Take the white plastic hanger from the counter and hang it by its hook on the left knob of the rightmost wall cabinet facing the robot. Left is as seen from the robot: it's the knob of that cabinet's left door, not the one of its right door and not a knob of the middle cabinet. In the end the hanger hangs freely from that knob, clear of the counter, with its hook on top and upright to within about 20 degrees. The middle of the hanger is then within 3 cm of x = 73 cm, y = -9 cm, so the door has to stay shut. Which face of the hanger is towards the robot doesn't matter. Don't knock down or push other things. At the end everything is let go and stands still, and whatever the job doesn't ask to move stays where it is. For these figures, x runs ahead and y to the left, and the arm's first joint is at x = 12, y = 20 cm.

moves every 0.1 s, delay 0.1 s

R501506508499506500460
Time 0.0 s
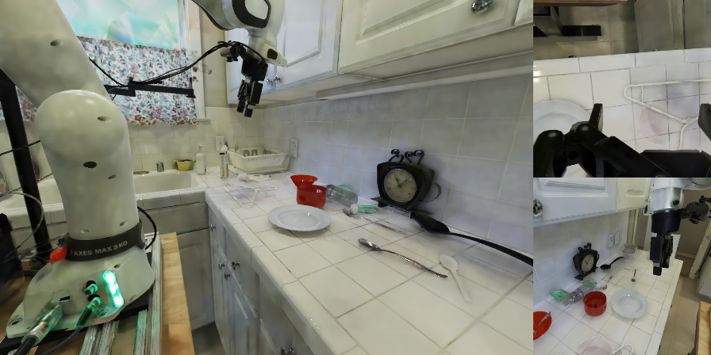C513 R482490435473596509463481591083e415416346

R502512516498511500460
R504522529497521499460
R505530540495528499461
R505536545495533499471
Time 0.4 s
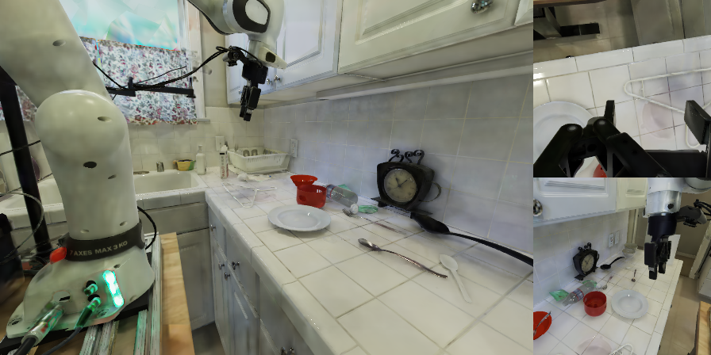C513 R483493439475596510474483595058e416416348

R505538548495535499479
R507538547495536500488
R508537546495536500500
R510536545494536499500
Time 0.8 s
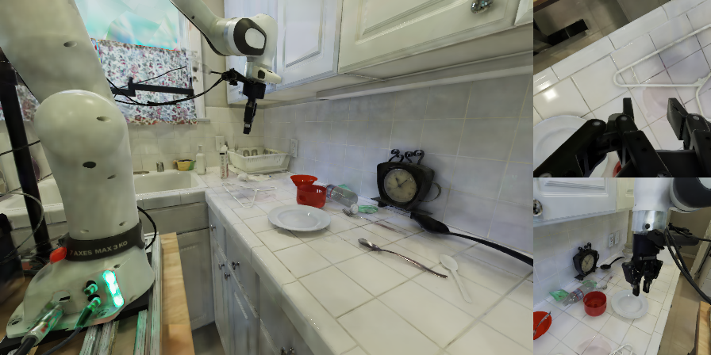C513 R484504454480597512507489599033e422416354

R511535545494536499500
R511535546494536499500
R512535548494536499500
R512537547494536499500
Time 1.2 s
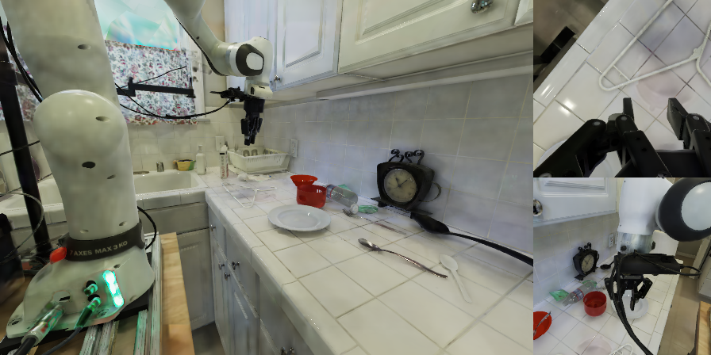C513 R485516466486598513542494590033e430417362

R511538548494536499500
R509541547495536499500
R508543547495536499500
R507545545495536500500
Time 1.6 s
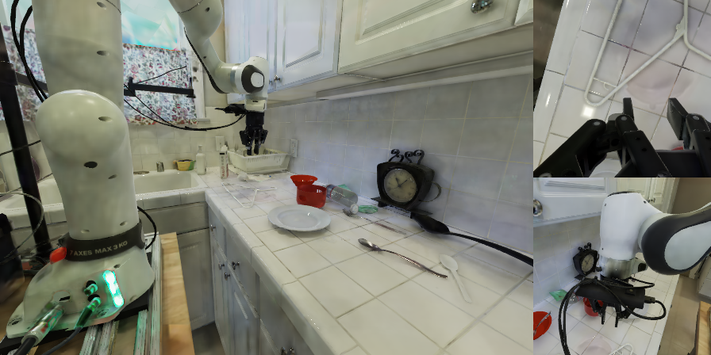C513 R487528478493599510572498570033e440420371

R507546544495536500500
R508548541495536499500
R508550539494536499500
R508548535495534498500
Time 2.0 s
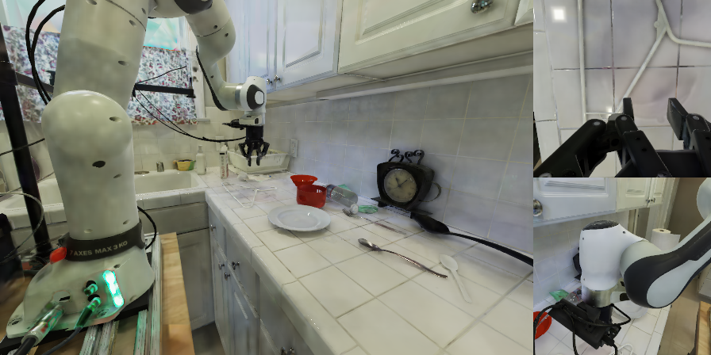C513 R488542488496600506592501540033e449427382

R507544532495531498500
R508537527496526498500
R508531523497523498500
R508522518498518498500e490518530
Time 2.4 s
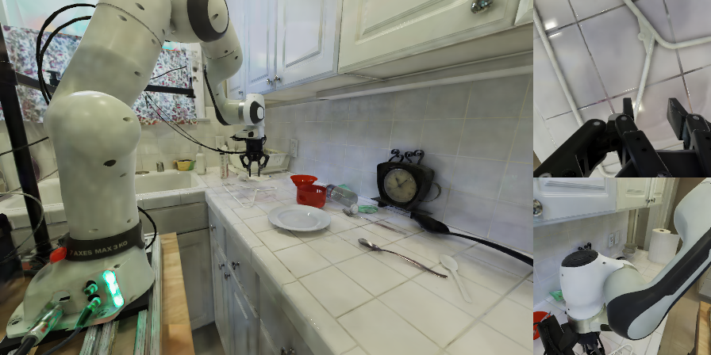C513 R488555495498600501599502511033e453435393

R506516515499514498500
R503507513500509499500
R501502510501505500500
R502498508501503500500
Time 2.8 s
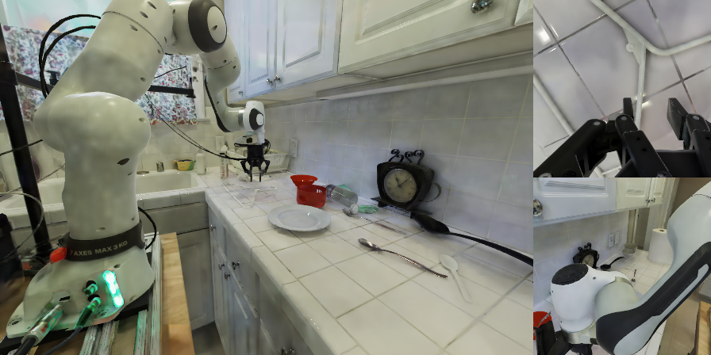C513 R489561498500600499600500498033e451439399

R503498505
R503498504
R501499504
R500499504
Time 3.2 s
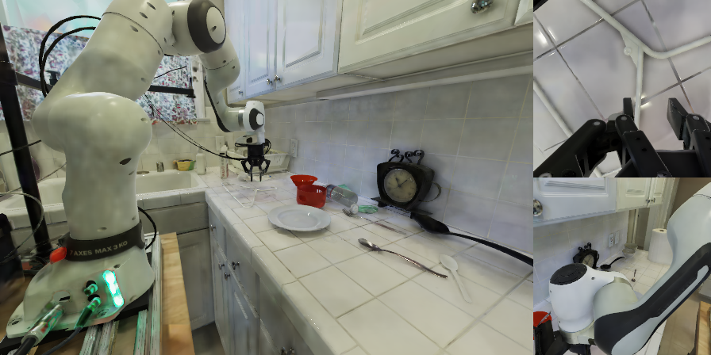C513 R490561498500600499600500497033e450439400

R499500503
hold
hold
hold
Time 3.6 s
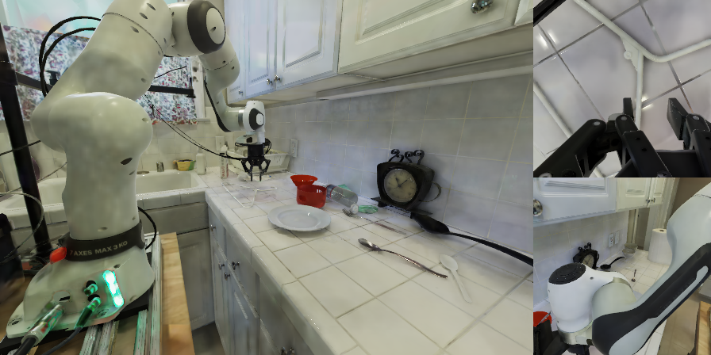C513 R489560500500600500600500496033e450440401

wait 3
R500512499
R499521499
R499528500
R499523500e491508513
R499520501e487508513
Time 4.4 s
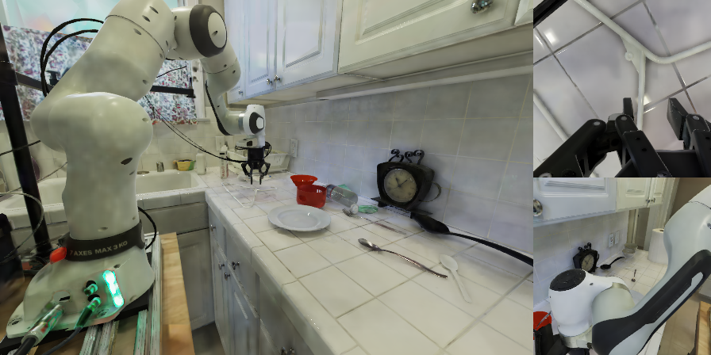C513 R489565499500600499600500495033e450442402

R499516501
R498513502
R500510501
R502510500e488504508
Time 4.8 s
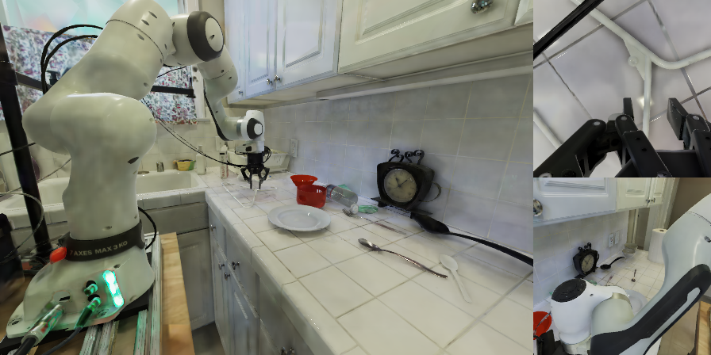C513 R489571499500600499600500494033e447444406

R502510499e486505509
R501510500
R499511501
R500511500
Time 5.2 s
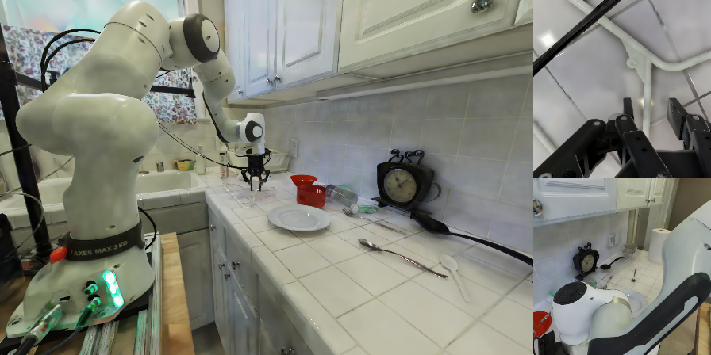C513 R489573499500600499600500494033e444445408

R502508500e492505506
R502505499e493503505
R502503500
hold
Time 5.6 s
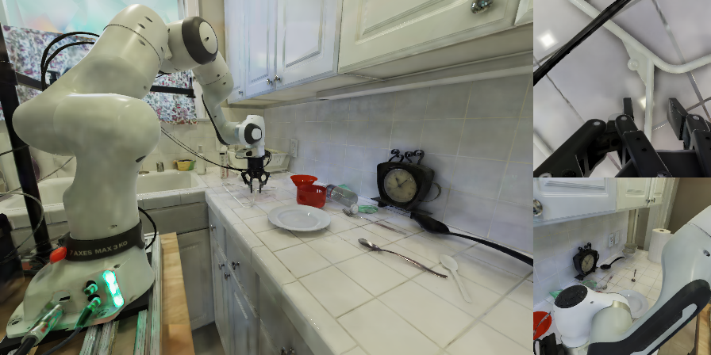C513 R489575499500600499600500494033e443446410

hold
R501502500
R501502500
hold
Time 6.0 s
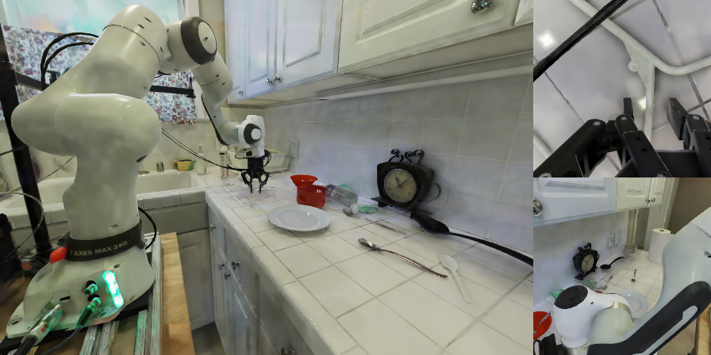C513 R489575499500600499600500495033e442446410

hold
hold
hold
hold
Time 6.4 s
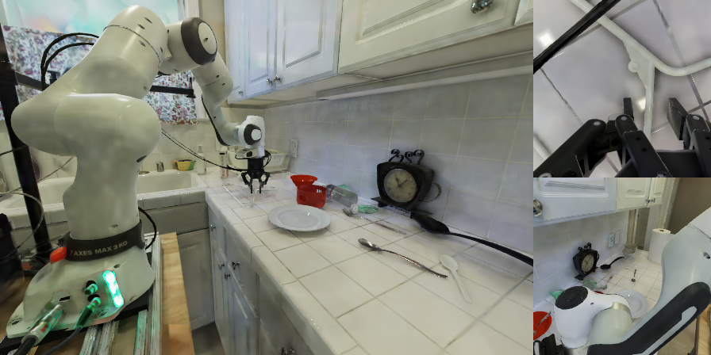C513 R489576499500600500600500496033e442447410

R499499499500500500467
R499499499500500500467
R499499499500500500469
R499499499500500500478e495500501
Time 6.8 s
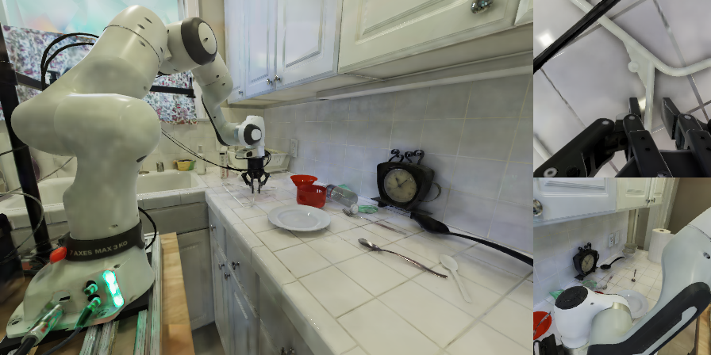C513 R489576499500600500600500496017e442447410

R500499499500500500487e495500501
R500499499500500500493
R500481498500500500493
R500462498499500500493
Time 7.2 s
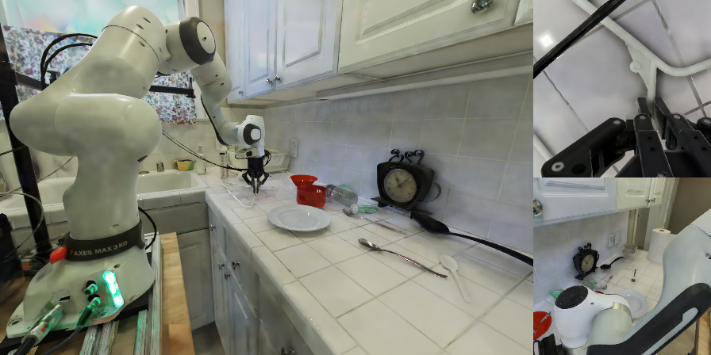C513 R489575500500600500600500496007e441446410

R500444495
R499431492499499500493
R503428476500496497493e482460463
R508431460500493493493e480454453
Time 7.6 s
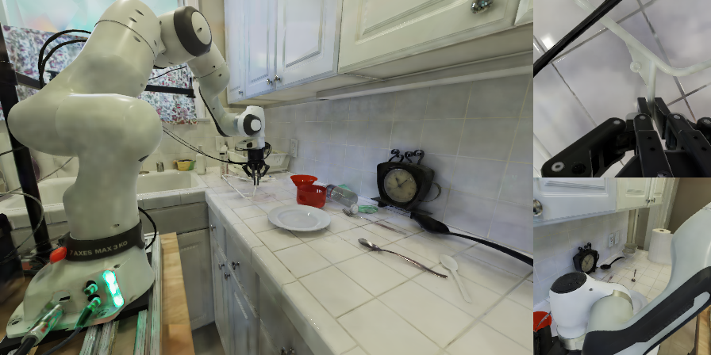C513 R490563501501600502600499497007e439441406

R508446447500492492493
R505460440499491492493
R505469440501491491493
R502479453501493493493
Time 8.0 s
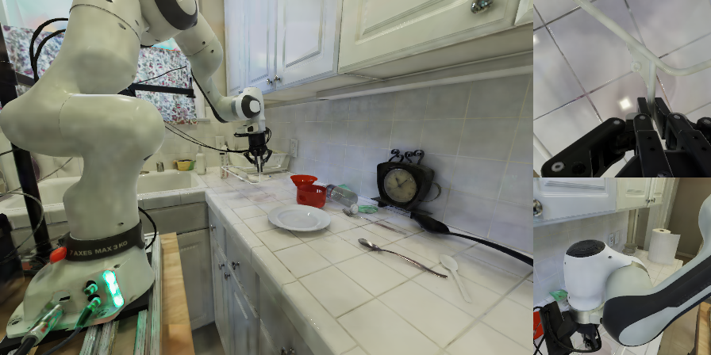C513 R495547491510599503599490504007e435431395

R501480454502493493493
R502478455502492493493
R505475453503491491493
R502477460503493493493
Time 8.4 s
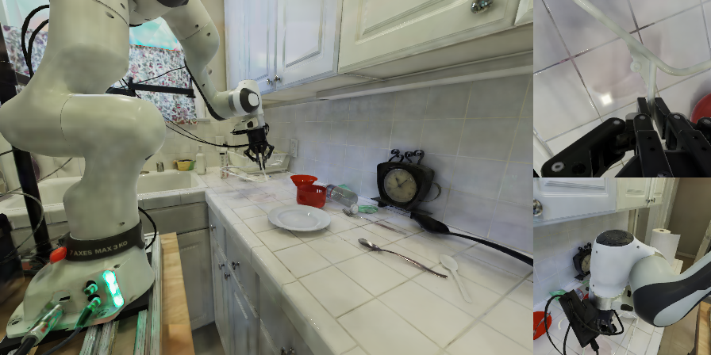C513 R498542480518598504598482511007e434424384

R501476459504494493493
R501474458504494493493
R503473455505493492493
R501477463504494494493
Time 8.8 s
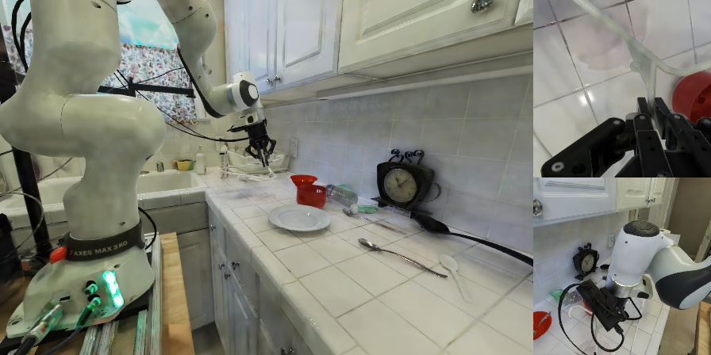C513 R502536469525596507595474519007e435420371

R501476462505494494493
R503474460505494492493
R506473458505493491493
R505476463505494493493
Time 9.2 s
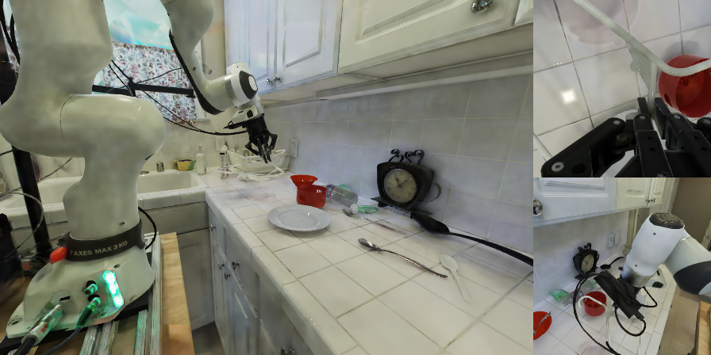C513 R504530459532594511591467525007e435417358

R503477466505495494493
R502479471505496494493
R503482474504496494493
R502484478504497495493e485501468
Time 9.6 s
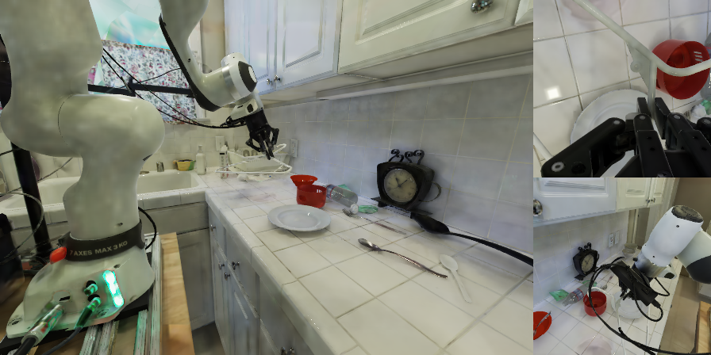C513 R506525450536592515587461529007e435416345

R502485481504497495493e483501475
R502487484503497495493
R503488485502497496493
R503489486501497496493
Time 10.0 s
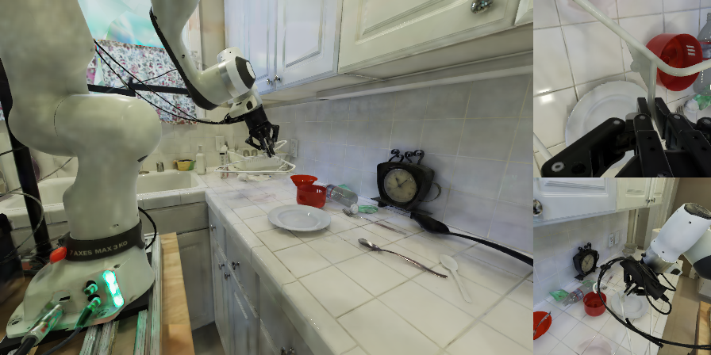C513 R507523446538591518586458530007e432416339

R503488487501497496493
R503488487501497495493e483501486
R502489489501498496493e482500490
R502491491501498496493
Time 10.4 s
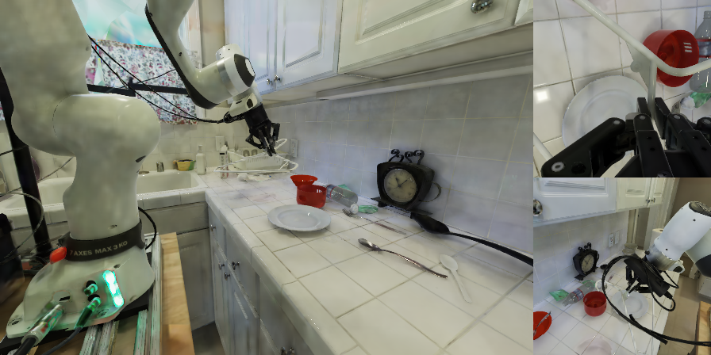C513 R507521443540590520584456531007e430417336

R501494494
R500495495
R500495496
R500494496
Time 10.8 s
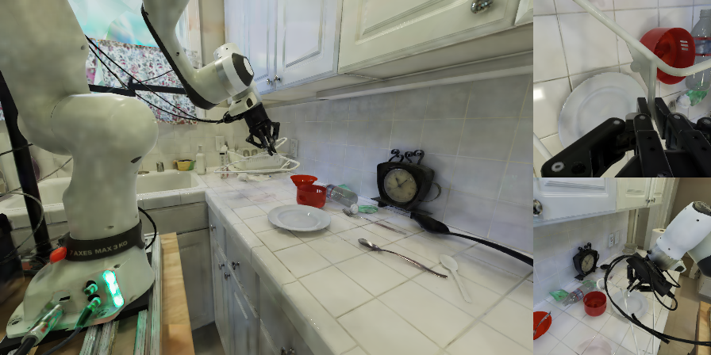C513 R508521442541589520583454532007e428417336

R500495497
R500496497
R499498498
hold
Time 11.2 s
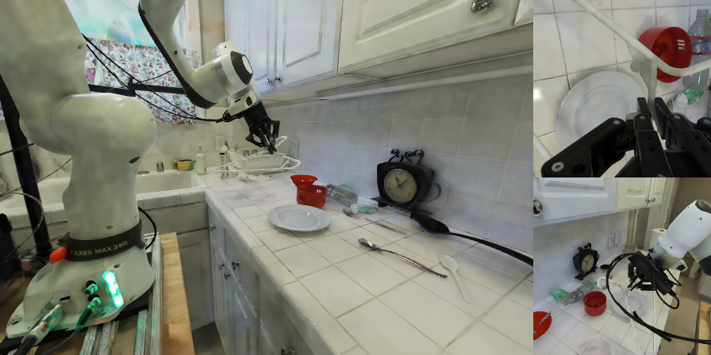C513 R508519442542588521582453532007e427417335

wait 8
R502501500e501500502
R503501499500501501493e501500502
R506501496e500500502
R509501491499502503493e499500502
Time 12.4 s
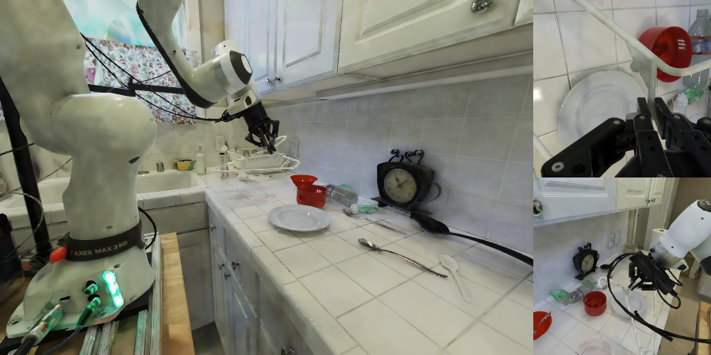C513 R508519441542588521582453532007e426417334

R512501487499502505493e498500502
R514501484499502506493e497500502
R516501481499503507493e496500502
R517500479499503508493e496500502
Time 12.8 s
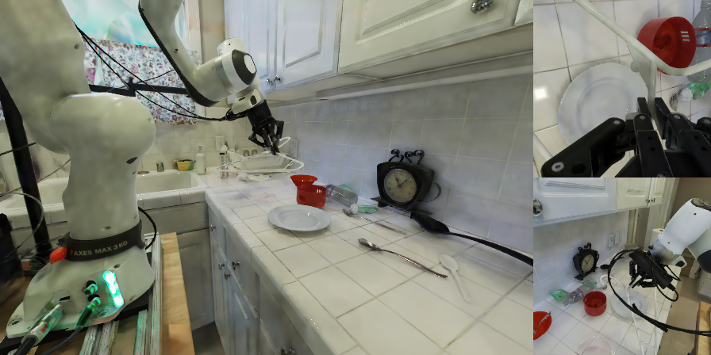C513 R511520437539590520585457531007e426417334

R518499477500503508493e495500502
R518498475500502509493e494500502
R519497473501502510493e493499502
R519496471502502510493e493500503
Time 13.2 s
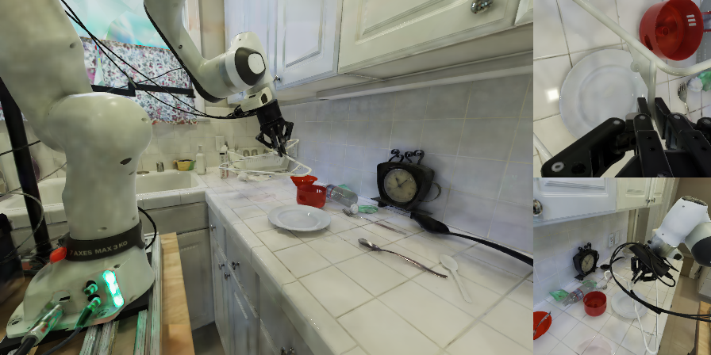C513 R516520430532592521589463528007e424417334

R518496470503502511493e492500503
R517495470505502511493e492500503
R516493471507501510493e492500503
R516491471509500509493e491500504
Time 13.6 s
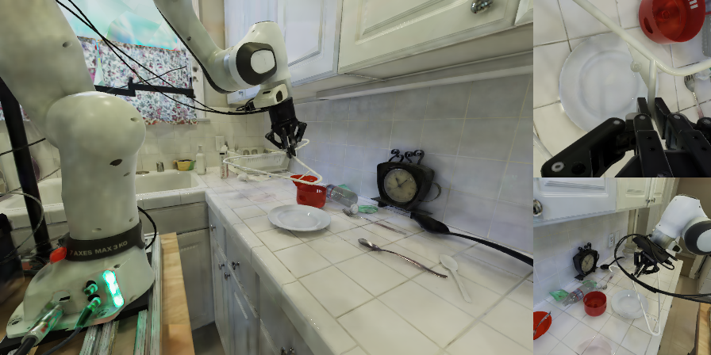C513 R523520420524594525592470524007e422417334

R516489472511500508493e491500504
R516487473513500507493e491500504
R516484474514499506493e491500504
R517481475516499503493e491500505
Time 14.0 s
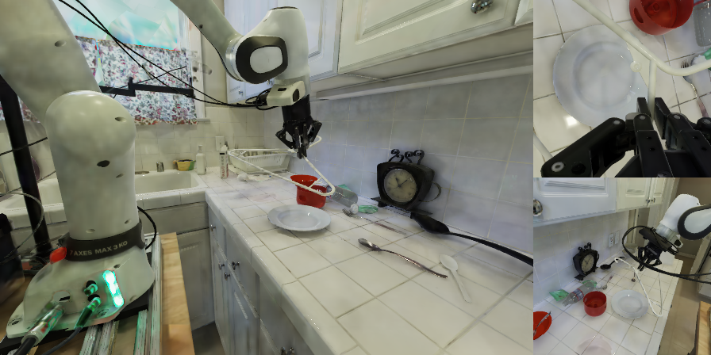C513 R529518410519591536594473519007e419417336

R519477476518499501493e491500505
R520474477519500498493e490500506
R522471477520500495493e491500506
R524468477520501492493e491500506
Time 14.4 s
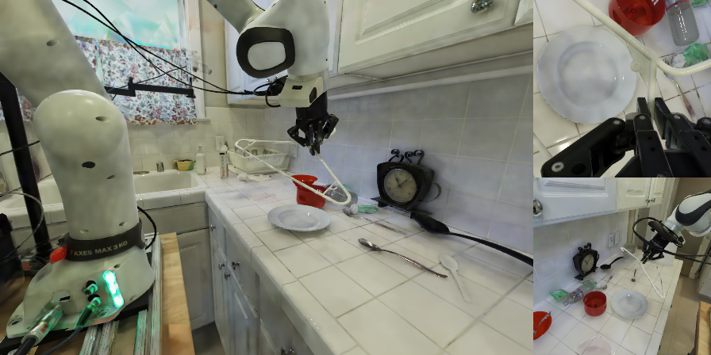C513 R537514400522583551594468512007e417416337

R525466476519501489493e491500507
R527463474519502486493e491500507
R528461473518504484493e492500508
R529459470517505482493e492500508
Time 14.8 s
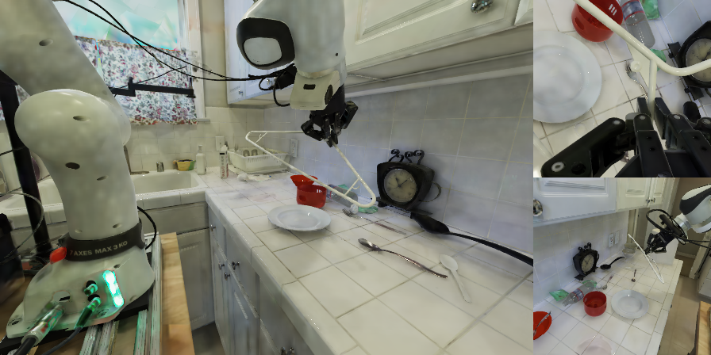C513 R546506390535570563589455501007e415416339

R530457468515506480493e493500508
R530455466514507478493e494500508
R529455464512508478493e495500508
R528455462510508477493e495500508
